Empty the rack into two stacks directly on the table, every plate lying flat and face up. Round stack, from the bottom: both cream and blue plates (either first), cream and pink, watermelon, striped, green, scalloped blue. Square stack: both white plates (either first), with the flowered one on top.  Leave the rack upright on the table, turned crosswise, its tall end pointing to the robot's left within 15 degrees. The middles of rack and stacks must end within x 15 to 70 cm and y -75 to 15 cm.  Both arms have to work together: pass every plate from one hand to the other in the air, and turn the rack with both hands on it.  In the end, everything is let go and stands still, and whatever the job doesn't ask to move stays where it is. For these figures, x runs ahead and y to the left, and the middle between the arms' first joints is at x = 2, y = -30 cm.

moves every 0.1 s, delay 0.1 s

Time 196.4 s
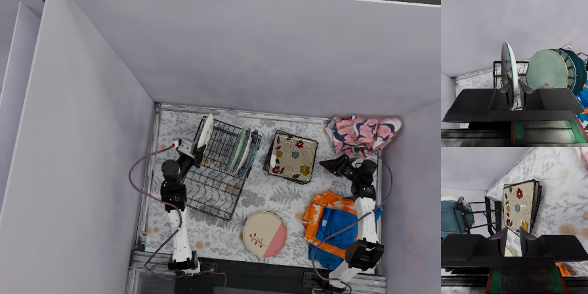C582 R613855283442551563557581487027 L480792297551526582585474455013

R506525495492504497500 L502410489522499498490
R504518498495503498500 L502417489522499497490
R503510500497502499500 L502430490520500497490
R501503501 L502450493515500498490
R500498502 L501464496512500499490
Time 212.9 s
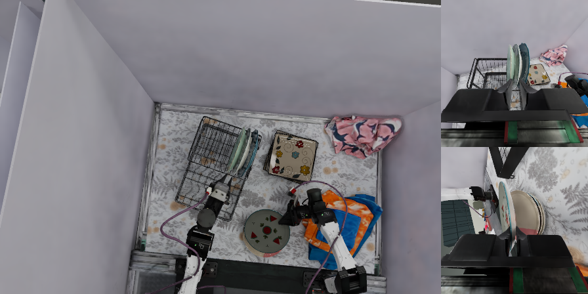C582 R562856216413549491542582540010 L506783265544518588590487458018

R501501477486499502490 L514523502490507501500
R501498484489499501490 L511523500491506501500
R501498489492500500490 L510523500491505501500
R501499492494500500490 L511524500491505502500
R501500495496500499490 L510524500491505502500
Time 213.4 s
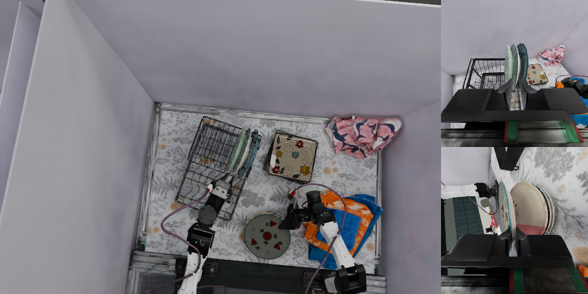C582 R562856211412546486540586532010 L506782265545518587589486457018

R501500497 L508523501491505502500
L506520500492504502500
L504512498495502501500
L501503497
L500497497
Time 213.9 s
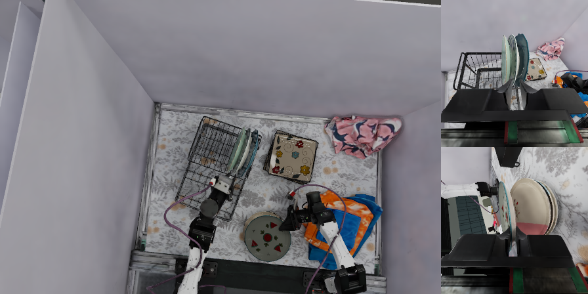C582 R562856210412546484540587529010 L508789266548526584588483455018

L500496498
L500496498
L500495498
L500495498
L500496498
L499496499
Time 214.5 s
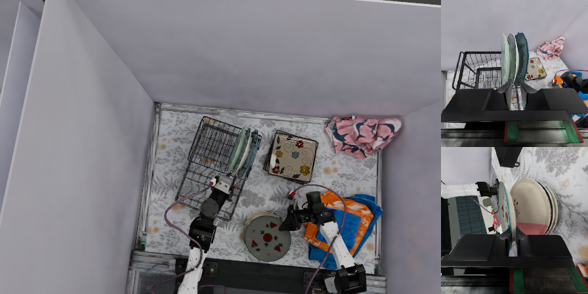C582 R562856210412546484540587529010 L509789266548527583588483455018

L498496499
L498496499
L498497500
L499499501
L499500502
L499501502
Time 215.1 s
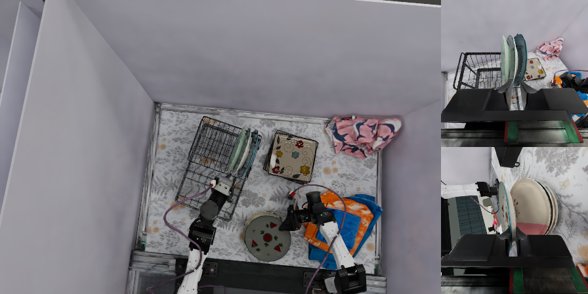C582 R562856210412546484540587529010 L509788265548525584587483454018

L499501502
L499501502
L500501502
L500501502
L500502501
L500502501
L500503501
R500506500501501500490 L502504505
R499512499501503500490 L505505509
R499522497501503500490 L509507517
R499530495499504500490 L513510524
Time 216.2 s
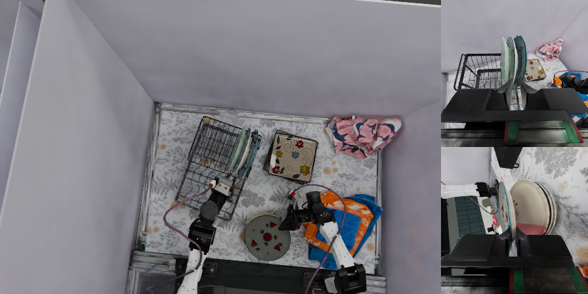C582 R562859210412545486540587530010 L509788266549524584587484454018

R500530497500504498490 L515510527
R501529501502503496490 L514507525
R502528504503502493517 L512502521
R503529504504502490517 L511498520
R503527502505502489515 L513499522
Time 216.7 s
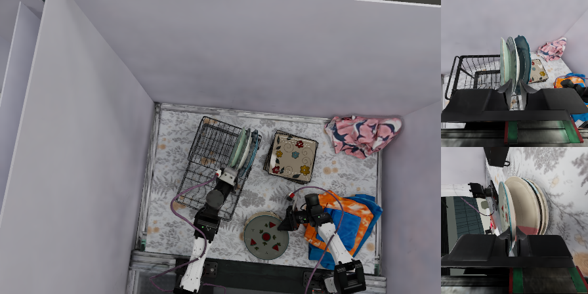C582 R562866209412546488541586530025 L513792274549526583587484454018

R504529502506502487500 L515502525
R508522503505502487500 L515505523
R512514506504502489500 L513505521
R520503511503502490500 L508502513
R526494516503502491500 L505498509
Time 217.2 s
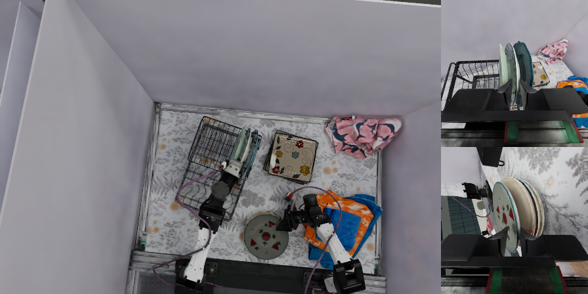C582 R562869209414550489545584531026 L517793281549526584587484454018

R532483522504501492500 L504499505
R537478523504501492500 L504499504
R534480515502500492500 L504500504500500500483
R529484506499498493500 L504500504500500500483
R521497497497497493500 L503501504500500500490
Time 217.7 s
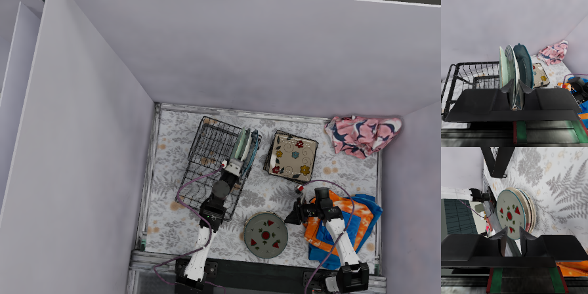C582 R571856220415552495547581535026 L518793281549525583587484454006

R515507493497497493500 L501502503499500500495
R511513492497498493500 L501502503499499500495
R509514494498499493500 L501502502500499500495
R509514497500499494500 L501497502
R509514498500499494500 L501493501
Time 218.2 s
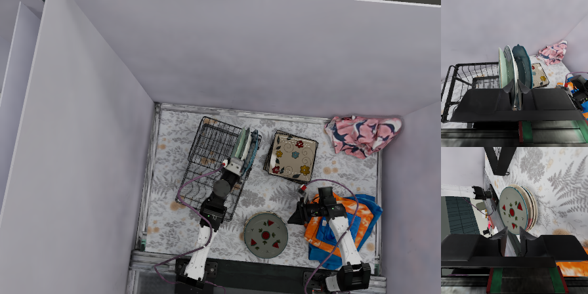C582 R572854219415552492547582534026 L518793282549526583587484454006

R508513499500499494500 L502483500
R508513499500500494500 L502473498
R507510499500500494500 L503459496
R505507499500500496500 L502446492504500499495
R503504499 L502431488510501497495
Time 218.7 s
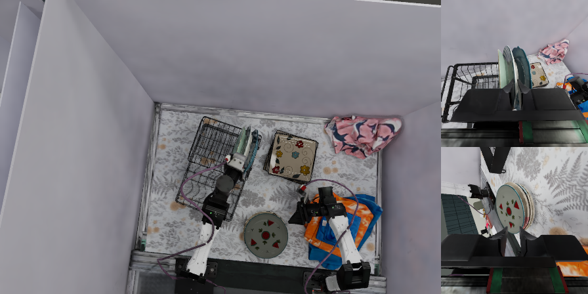C582 R574857219417556492550579535026 L520790284547532582588483456006

R501502499 L501421485516502495495
L500425484517502494495
L499432486517502495495
L498448490514501496495
L498463492511501498495
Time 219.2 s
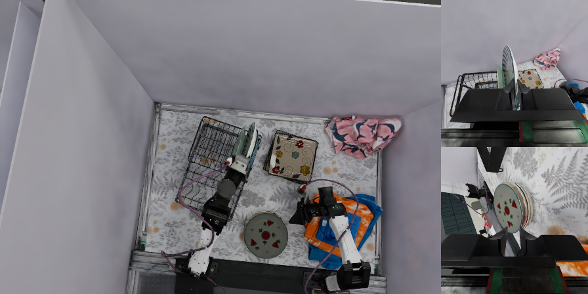C582 R575857219418557491551579535026 L522773282549521585587484454006

L497472493509501498495
L497473492509501498495
L497469492510501498495
L497467492511502498495
L497468492511501498495
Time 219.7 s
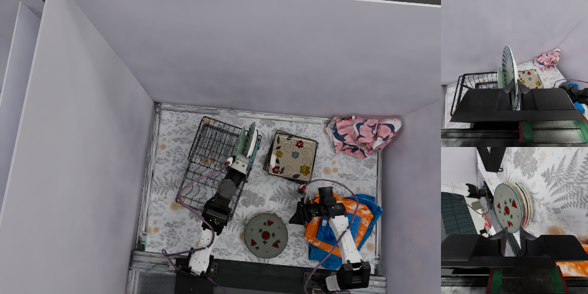C582 R575858219418557491551579534026 L522774282548523584587484454006

L497468492510501498495
L496469493510501498495
L496471492509501498495
L497477493507501498495
L497485494505500499495
L498492496
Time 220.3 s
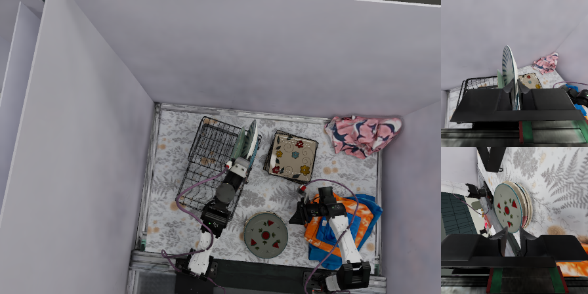C582 R575858219418557491551579534026 L522766281549515586587486452006

hold
L500507503
L501513505496500501495
L501516506495500501495
L501515506495500501495
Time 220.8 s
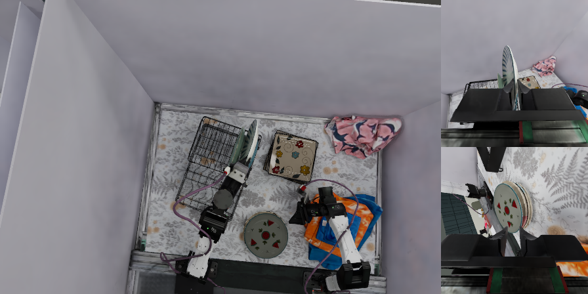C582 R575858218418557491551579534026 L521762279550510586586487451006

L502515505496500501495
L503515505496500501495
L503515505496500501495
L501508503
L500503502
L500503501
R500492501500503500530 L499498494500500501495
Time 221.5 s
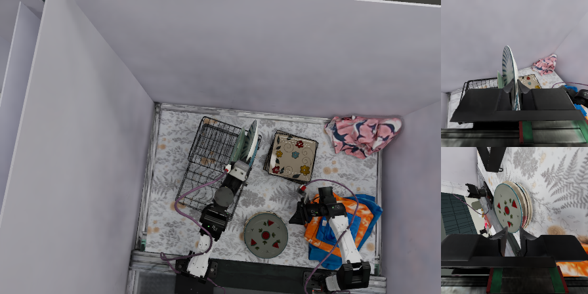C582 R575858218418557491551579534026 L522765280550513586586487452006

R501485502499505500530 L498493487
R502467505499511499522 L495481469503500503495
R504449508499516499500 L490469453506500504495
R504431510501520499500 L486455433510501505495
R505419513502523498500 L482442419514501506495
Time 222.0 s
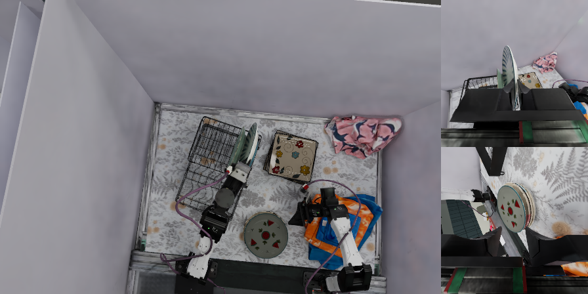C582 R575850219417556497554581523056 L522764274550516585587489451006

R505417514502525497500 L479442412516502509495
R506421512500526497500 L479451413515502512495
R507427510498527496500 L482475417512502518495
R508430509497528496500 L486495422510502522495
R508433509498528495500 L494518428508502525495
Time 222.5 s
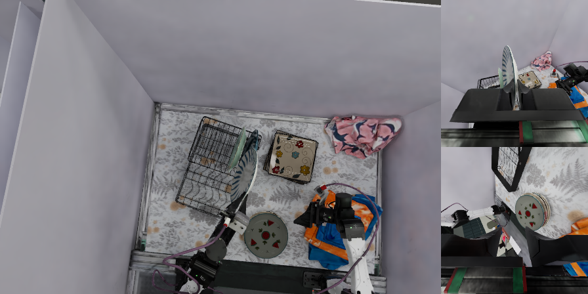C582 R576822223419556518558581506056 L517745242554505584583509446006

R509435508498528496500 L500533433507502527495
R509448506500524496500 L507546444507502527495
R508459504500520496500 L511551455509502525495
R507475503501514496500 L513556468510500523495
R506484503503510496500 L515554475512499521495
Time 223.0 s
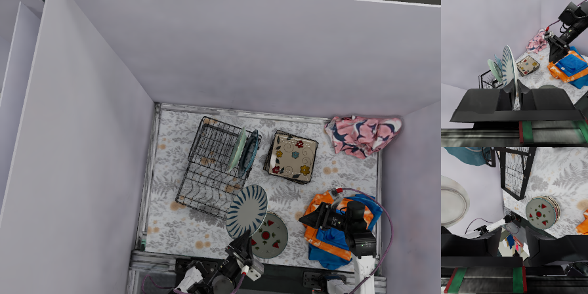C582 R577805224426559533558580488056 L524764213563518575567536435006

R505488503505507496500 L519549483515498518495
R504489503506505496500 L521547488516498516495
R504489503507504496500 L524548497518497514495
R504489503507504496500 L527549503519497514495
R504489503507503496500 L530549507520497514495
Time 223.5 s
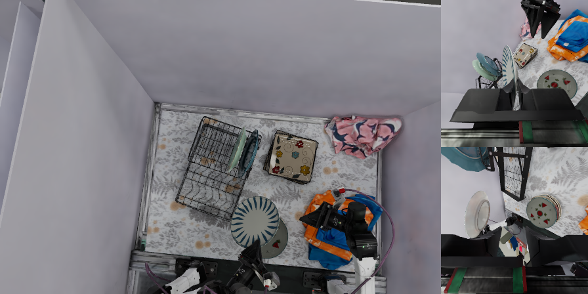C582 R578805225428561535559579484056 L535790205564524573550560437006

R503489502507502497500 L533548507520498513495
R501492503505501498500 L534545506520498512495
R501498503 L535547506519498512495
R500501503 L527537505517498511495
R499502503 L519526505514498508495
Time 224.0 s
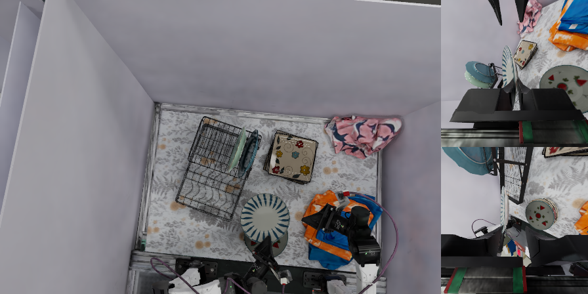C582 R579802224431561540561578486056 L549814205563521575536577448006

R499502503 L507508505511497504495
R499502503 L501497505508496502495
R499502502 L497496504506496502495
R499502502 L496501503504496504495
R499502501 L497504502503497506495
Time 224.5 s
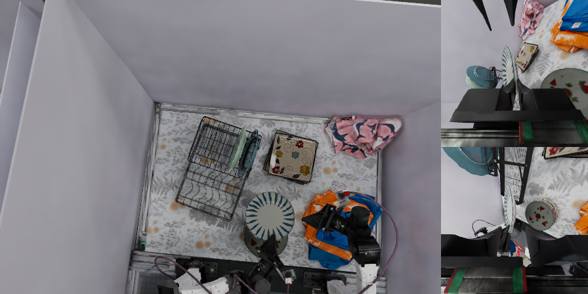C582 R579802225431560540561578487056 L551814206563515576538580453006

R499502501 L497506502503497507495
R499502501 L497507501502498506495
L498507501502498505495
L498505500501499504495
L499504500
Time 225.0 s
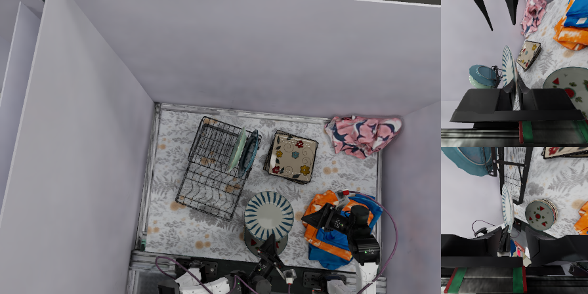C582 R579803225431561540561578486056 L551815206561515578536583457006

L499504500
L500504500
L500503500
L500503500
L500503500
L500502500
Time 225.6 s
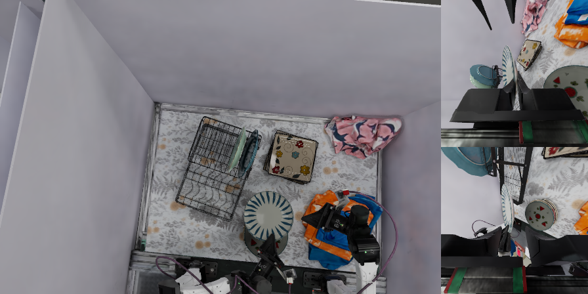C582 R579803225431561540561578486056 L550815206560516578534583457006

hold
hold
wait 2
R497504498
R494509497
R487517496
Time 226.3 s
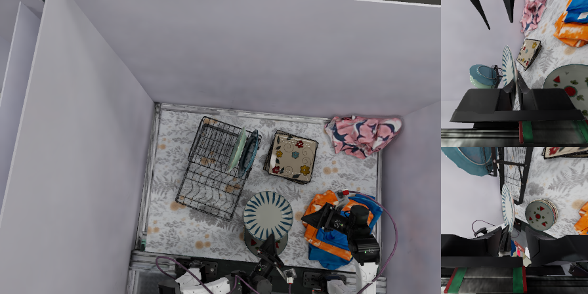C582 R578803226431560540561578488056 L550816206560516578534584457006

R483523494
R478521496
R476516501502503500500
R475513505503504499500
R474514507503505499500
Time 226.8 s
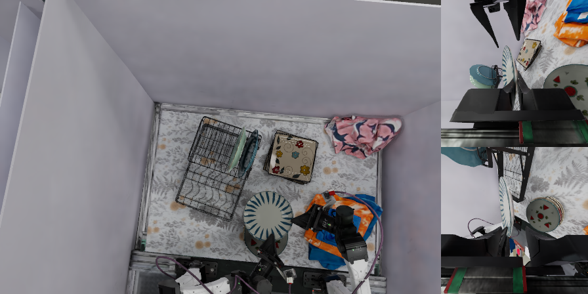C582 R567811223428560535560579488056 L550816206560516578534584457006

R480512507503506499500
R485511507502506499500
R495506507502506498500
R501502506502506498500
R504503505502505498460
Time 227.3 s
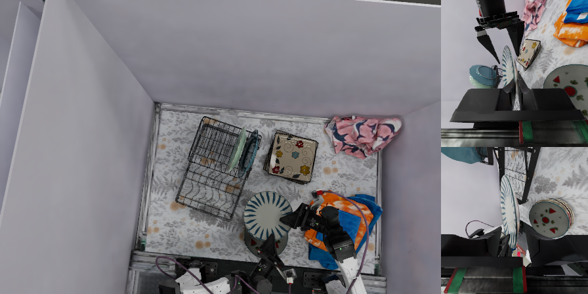C582 R560814224428560536560579489056 L551816206560516578534584457006

R505503503501505498460
R505503502501504498460
R504501501501503499482
R503500500501502500487 L501502499
R503500500501502500488 L501502499
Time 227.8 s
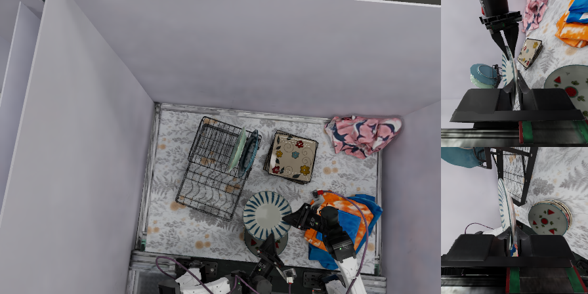C582 R560815225430561538561578487012 L550815206559515579535583458006

R502499501501501500488 L501502499
R502499501
hold
hold
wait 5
L500501500499501500540
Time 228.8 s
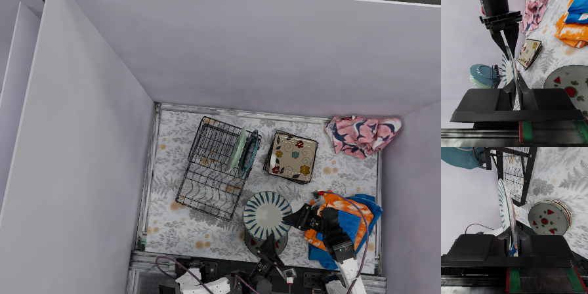C582 R561815225431561539561578486012 L550815206560515579535583457006

L500501500499501500540
L500501500500500500539
R497497499 L498501499500499500508
R497496499 L498501500500499500505
R497496499 L497501501
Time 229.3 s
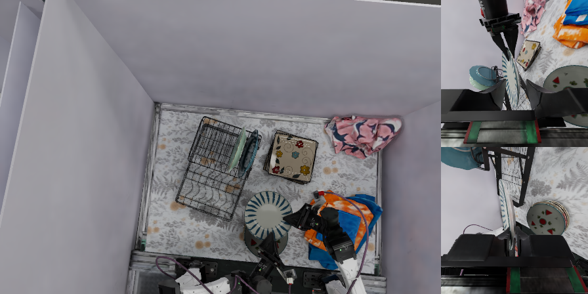C582 R561816225432562540562577487012 L551815206561516578534583456049

R497496499 L498501501
R497496499 L498501500
R497497499
R498497500
R498497500 L500500494
R498497500 L502500486
R498503495501498502490 L506496472499499499500
R499510491501496503490 L508493462498498498500
R502526480503492504490 L501482470495496494481
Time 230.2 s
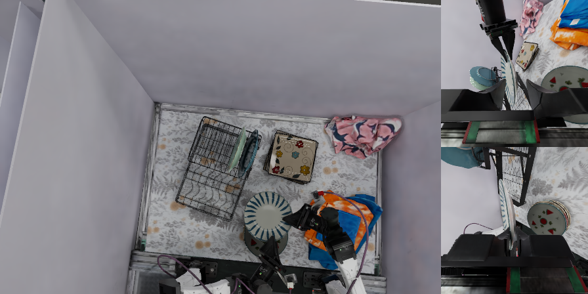C582 R561817224430561538561578487012 L553815198564515576533583455050

R504536470504489506490 L494472483492493490481
R505541462507485507490 L481465505488490486485
R505540462510483509490 L472461518485489483500
R503539465512483510490 L465461530484489480500
R503540467513483511490 L462464538483490479500
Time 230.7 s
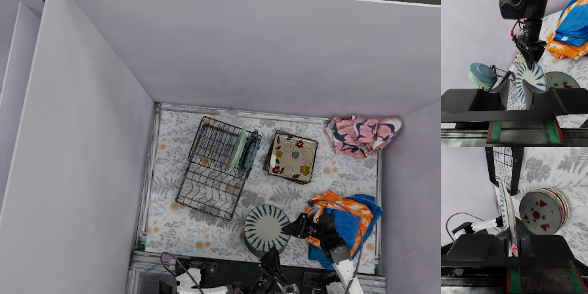C582 R563837210422557527557582494012 L548802198560513579551570450032

R501537475511486509490 L464473542482492480500
R500533483510488508490 L468481544481495481500
R499521493509492506490 L470486547481497481500
R499515498508494504490 L470489548480499481500
R499508500505496503490 L471491548481500480500
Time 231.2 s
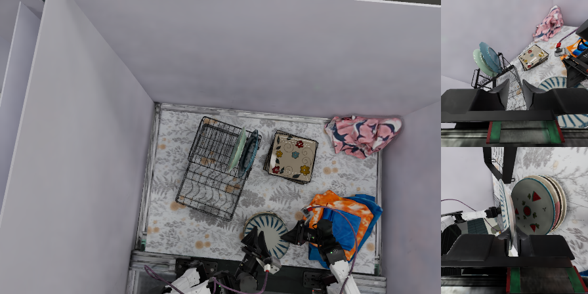C582 R564850202416549522551586506012 L530793220548514587576543451032

R500505500503497502490 L472490548481502479500
R501506498 L474491547481503479500
R501507497 L477493548481505480500
R502508496497499500490 L479496549481506480500
R502508496497499500490 L479499548481507480500
